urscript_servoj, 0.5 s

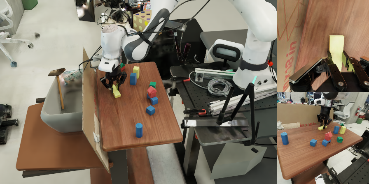R joints -20 47 21 -94 -23 138 -97, 681 -23 17, 0 -1 -100, -94 -33 0, 29. Camera 679 1067 913, -8 -76 -64, -99 11 0
servoj([-0.3489, 0.8245, 0.3621, -1.6351, -0.4057, 2.4037, -1.7002])
rq_move(172)

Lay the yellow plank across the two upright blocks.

servoj([-0.3565, 0.8303, 0.3715, -1.6294, -0.4006, 2.3936, -1.7071])
rq_move(255)
